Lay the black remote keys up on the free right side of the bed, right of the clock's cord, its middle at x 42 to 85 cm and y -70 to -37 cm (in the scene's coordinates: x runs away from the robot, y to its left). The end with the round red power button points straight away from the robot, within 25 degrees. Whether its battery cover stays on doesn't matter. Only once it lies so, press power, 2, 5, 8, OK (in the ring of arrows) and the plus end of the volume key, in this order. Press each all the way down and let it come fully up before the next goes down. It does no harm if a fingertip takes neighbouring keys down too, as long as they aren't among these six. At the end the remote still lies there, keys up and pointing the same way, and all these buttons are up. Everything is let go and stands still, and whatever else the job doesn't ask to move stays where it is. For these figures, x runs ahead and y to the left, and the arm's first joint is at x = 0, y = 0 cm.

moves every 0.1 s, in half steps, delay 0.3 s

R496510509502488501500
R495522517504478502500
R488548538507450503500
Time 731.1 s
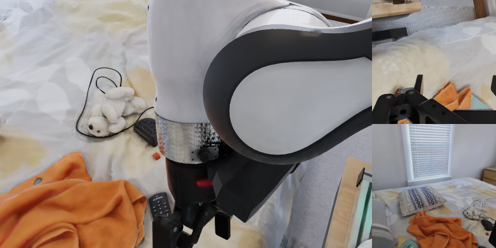C549 R510623294506592461438473426089e620528309

R479568559508428506500
R466588575509410508500
R457600584509398508500
R454606587509390510500
R452608586506386511500
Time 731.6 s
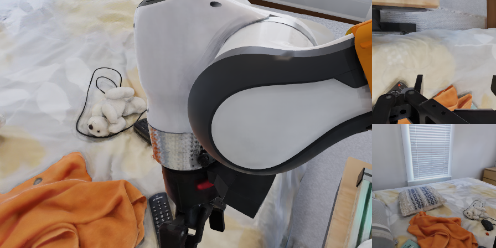C549 R511630299513593467459475413089e614527311

R453608584505386513500
R455606585503386514500
R457604586500384515500
R457602586497384516500
R458602588496384515500
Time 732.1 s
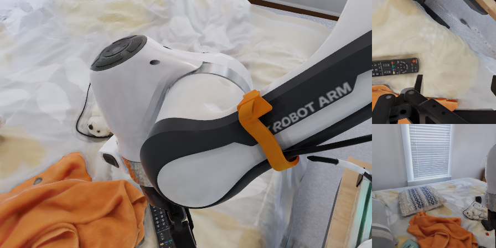C549 R506648314523596483519479404089e596528316

R460604589496384515500
R463606591492384514500
R465606592490386513500
R467602588488390512500
R466596584489396511500
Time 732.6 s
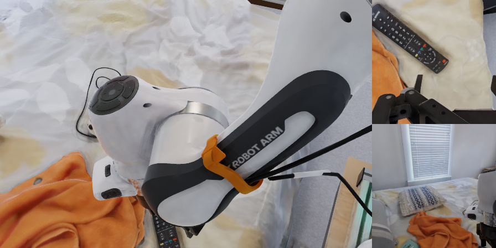C549 R499669331519598499584483448089e580532322

R471576568491416507500
R472556551493434506500
R476530531496460505500
R480512517498476506500
R483500508500486504500
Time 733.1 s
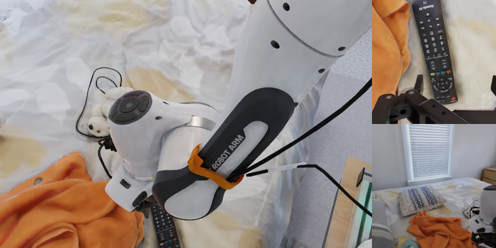C549 R495688346513599502599487509089e568539330

R486496507500492504500
R489496506501494503500
R491496507501494503500
R493498506
R496498505
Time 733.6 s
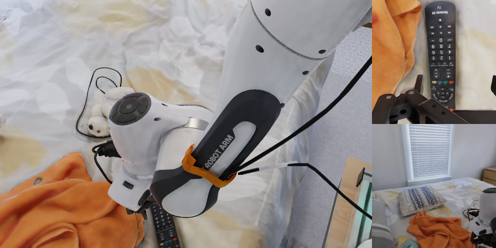C549 R493691349512599502597488521089e565541332

hold
hold
hold
hold
hold
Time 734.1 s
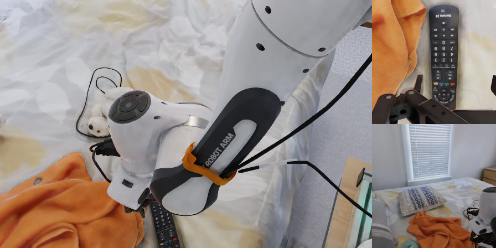C549 R492690350511599502597489523089e565541332

R497512497498500499481
R495524496497500497481
R494546493495498491485
R491566492495496487495
R495578491494496484500
R499586493494496482500
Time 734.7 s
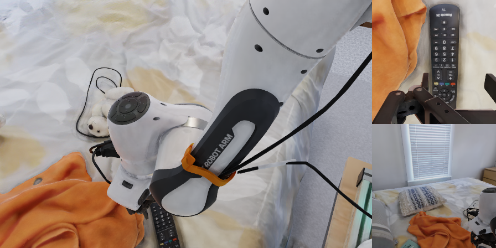C549 R492691349511599502597489523072e564542333

R504576495496498485500
R505564498498498488500
R506548501499500491500
R507536503
R505520504
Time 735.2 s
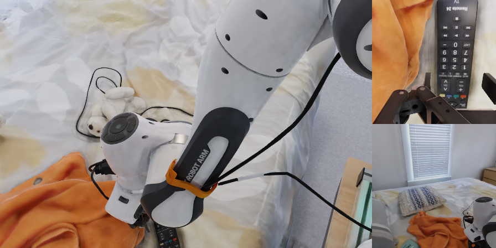C549 R492705347517598499595484526070e555550337

R504510506
R501504507
R501500507
R501500507
R502500505
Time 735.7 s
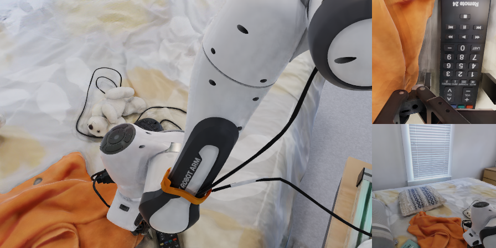C549 R493710347520598497595481526070e551554338

hold
hold
hold
hold
hold
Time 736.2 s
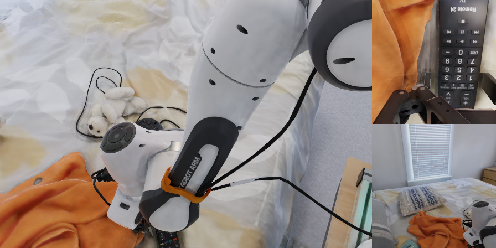C549 R493710348520598498595481526070e551554338

hold
hold
hold
hold
hold
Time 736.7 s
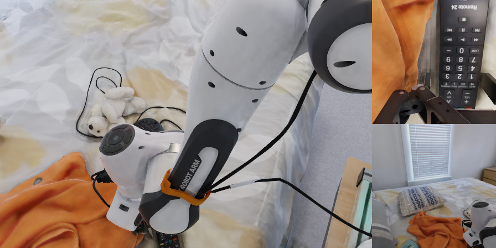C549 R493711348520598499595481526070e551554338

R500500500500500500460
R500500500500500500460
R500500500500498500460
R500500500500498500460
R500500500500500500460
R500500500500500500460
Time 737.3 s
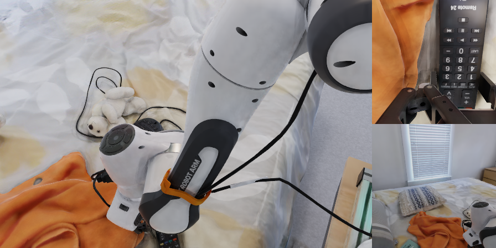C549 R493711348520598499595481526053e551554338

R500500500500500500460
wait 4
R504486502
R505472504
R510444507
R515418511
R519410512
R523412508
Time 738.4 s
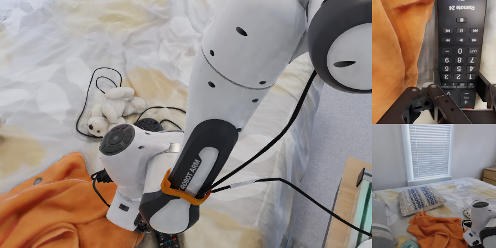C549 R493710348520598499595481526049e551554337

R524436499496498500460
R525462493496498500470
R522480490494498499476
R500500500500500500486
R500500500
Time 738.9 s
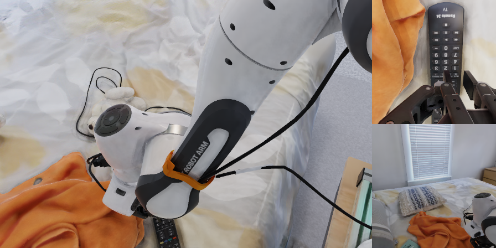C549 R492699351520598501595480524019e557548336

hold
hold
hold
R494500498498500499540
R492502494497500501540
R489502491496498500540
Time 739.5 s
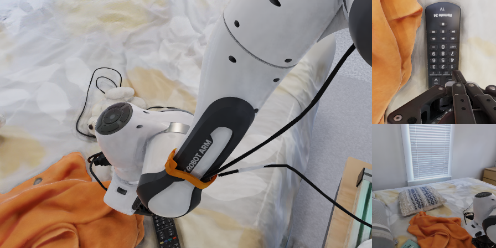C549 R493698351520598502595480525000e558547335

R486504487496498500540
R485504485494498499540
R483506484494498499539
R490516487494498499530
R497526488494498499520
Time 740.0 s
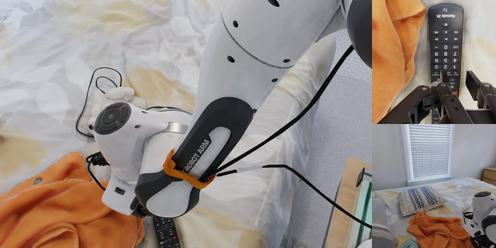C549 R492698351520598502595480525035e557547336

R502538490494498499511
R504546491
R502550494
R500552496
R498546499
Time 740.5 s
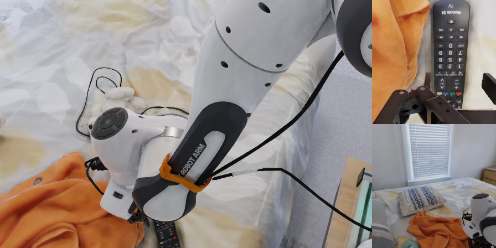C549 R492701349521598500594479526070e555549336

R497542503
R494528504
R492518503
R492508503
R492504503
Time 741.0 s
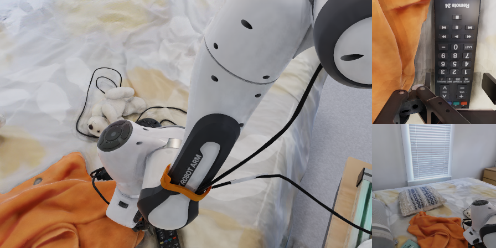C549 R493709348522598499594479526070e552553338

R495504502
R497502501
hold
hold
hold
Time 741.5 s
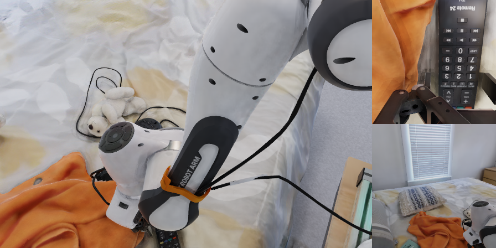C549 R492710349520598499595481526070e551554338

hold
hold
hold
hold
hold
R504502500500500500460
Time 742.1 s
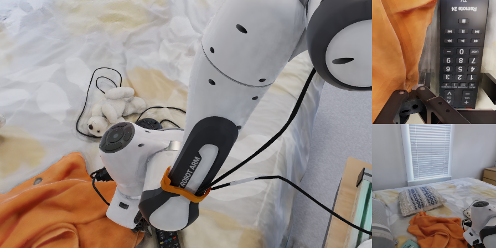C549 R492710349520598499595481527070e551554339

R504504500500500500460
R504504500500500500460
R504502500500500500460
R502502501500500500460
R502502501500500500460
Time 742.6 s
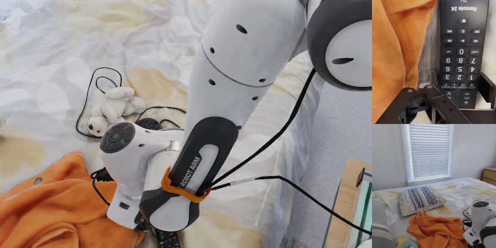C549 R492711349520598499594481527053e551554339

R502502501500502500460
hold
R506488502
R507474503
R512446507
R517420512
R519408512
R521408507
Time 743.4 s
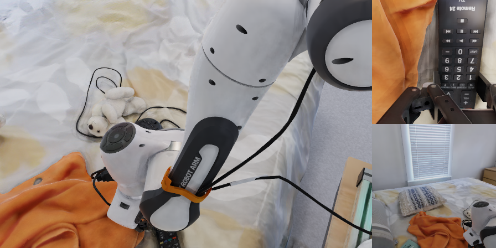C549 R492710349520598499594481527049e551554338

R520428498
R517448490
R515466485495500496490
R513474484495502496490
R511478485495502496490
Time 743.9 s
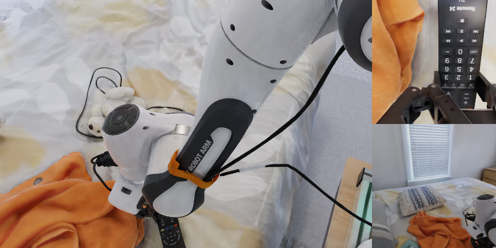C549 R493701353518598501595482527049e557548337

R507476488495502496490
R506476492
R504482495
R503490499
hold
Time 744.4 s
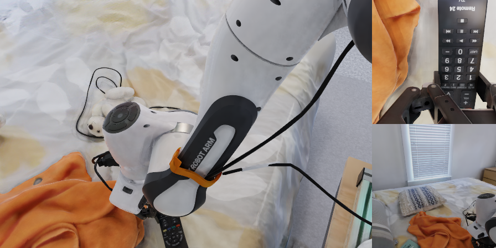C549 R495699351519598500595482527049e558547337

hold
R501504498
R498504499
R496504500
R496504500
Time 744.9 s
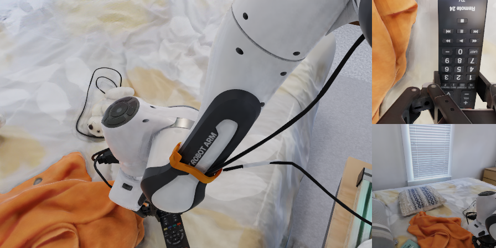C549 R495697351520598499595481527049e560545336

R496504500
R496504500
R496504500
R496504500
R498488510
R500472520
R510450557500514500490
R520430591501526503490
R532428633502548505490
R541436659504564506490
R548456673506582507490
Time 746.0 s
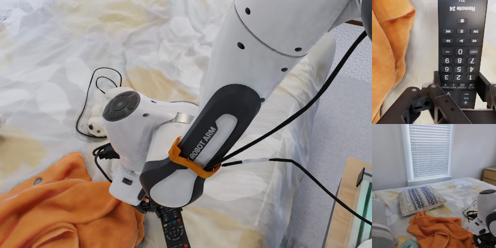C549 R496694354520598498595481523049e562545337

R550474674506596507490
R543486669508606506490
R536494664510610507490
R528500662513614506490
R522506662513616506490
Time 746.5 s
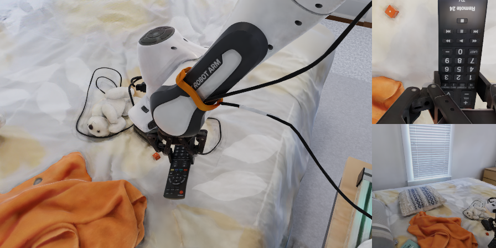C549 R504686384512599492597486479049e570541343

R521510664515616504490
R521512668516616503490
R524512673517616501490
R523512680516616498490
R524512687517612496490
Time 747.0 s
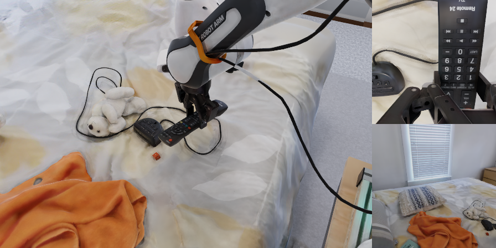C549 R512684413503600492559492420049e572544351

R525514689515608496490
R526528688512598492490
R527542686508590491490
R522578666506568492490
R519612649505550493490
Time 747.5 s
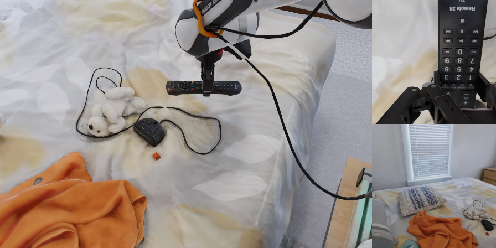C549 R519684444500600500493500400049e568553360

R507626605503530493490
R500628572502518494490
R489598541502510494490
R482564527503506497490
R482536523504506500490
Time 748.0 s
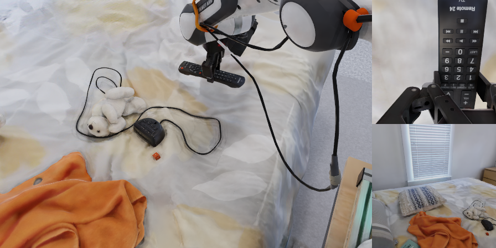C549 R525698468503600502459503409049e563571373

R487522520504506500490
R491520520504506500490
R495522517504504500490
R496526515
R494528515
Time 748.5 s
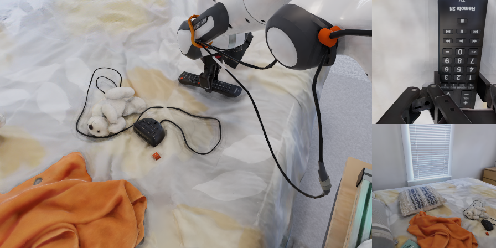C549 R524710471505600501458503409049e561582378

R494522515504504500490
R494516515504504500490
R494514513504504500490
R495512511504504500490
R495512511504504500490
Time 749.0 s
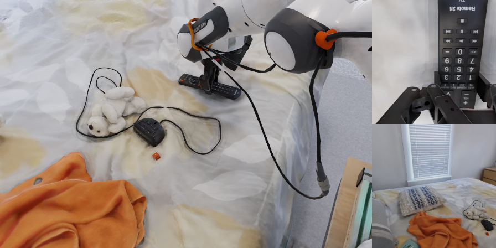C549 R524712472505600501458503409049e561585379

R495512511504504500490
R496512509
R497512507
R498512504
R500512504
R498512504
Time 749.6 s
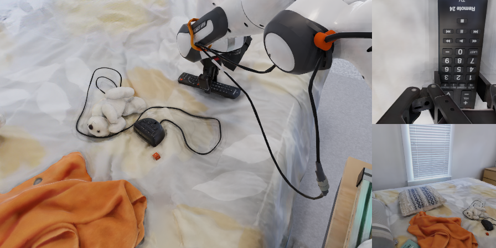C549 R524712473504600502457504410049e561585379

R498512504
R498512504
R500512504
R500512504
R500512504
R501512503
R501512503
R499502502503500499521
R500492500503500499521
R500472500503500499521
R501450498501500498514
R476428511503498514500
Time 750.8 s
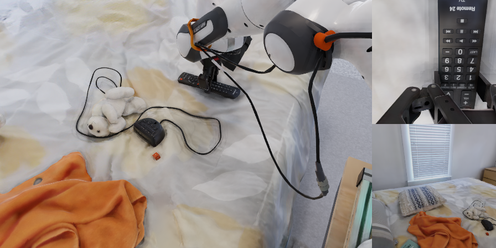C549 R524713473504600502456504410053e561585379

R449412522503498528500
R438424523503498534500
R439442522501494533500
R463464510501492524500
R480480500499492513500
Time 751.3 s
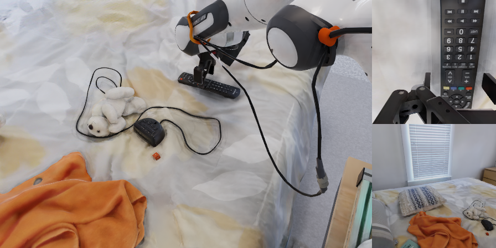C549 R518706476497600506454503411070e562584379

R493488495499492506500
R497488492499492502500
R497488492499492502500
R499488493500492500500
R501488494
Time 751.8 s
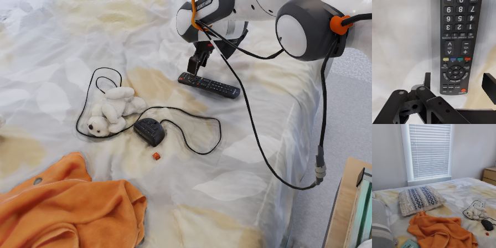C549 R512702480485599506454498411070e566582381

R501490492
R501490492
R504494491
R504496491
R505500489
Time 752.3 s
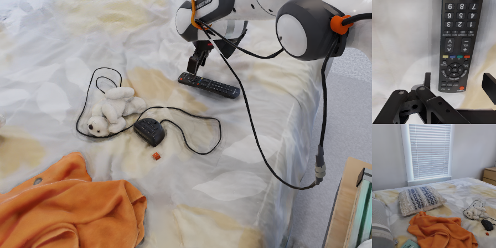C549 R511701480484598506457499410070e566582381

R504500491
R503500493
R502500496
hold
hold
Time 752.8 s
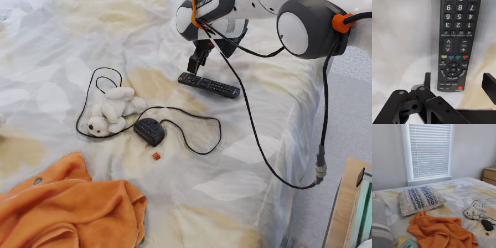C549 R512701479484599506457498410070e566581381

hold
hold
R487502505501502503460
R475504509503502508460
R452506514508502517460
R434510522513502525460
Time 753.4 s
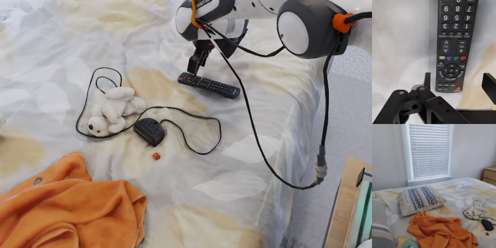C549 R512701478484599505457498410069e566581381

R426518529514502528460
R430530531514502528463
R452538530511502520473
R469540532510502513482
R482538532508502508492
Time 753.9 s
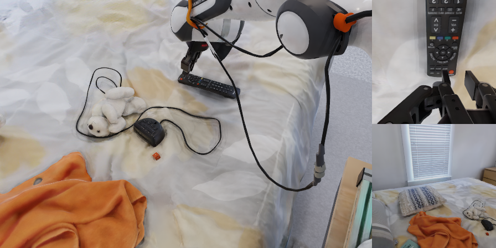C549 R503700478474596508457496410023e565582381

R487534531508502508500
R487526529508502508500
R488518528508502508500
R490512528506500507500
R491510527506500507500
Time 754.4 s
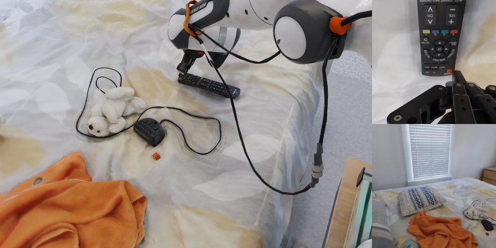C549 R499705478470595510457496410000e565586382

R491510527506502507500
R492512525504502506500
R493512521505502504500
R495510517
R495506511
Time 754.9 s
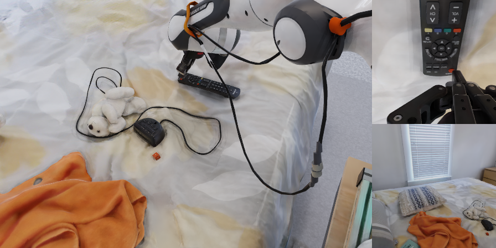C549 R499706479469595511457497410000e565587382

R496500505
R498498499
R499496497
R502496496
R502498496
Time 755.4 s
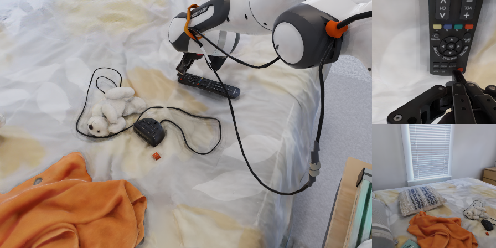C549 R498708482467594513456497410000e566590384

R504498495
R504498495
R504498495
R504498495
R504498495
R505500493
R507500494
R507506494
R507508494
R509514493
R512516492
R514518493
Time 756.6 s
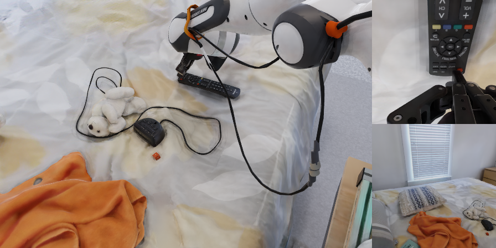C549 R498708482467594513456497410000e566590384

R517518492
R516516494
R518516494
R510488498
R502460501
